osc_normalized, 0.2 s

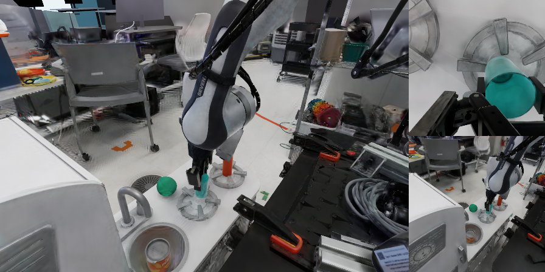R 578 -19 89, 1 0 -100, -34 94 -1, 49. Camera 240 375 568, 54 -66 -52, -77 -63 0

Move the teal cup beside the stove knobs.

[-0.128, -0.213, 0.032, -0.001, -0.001, -0.001, 0.82]
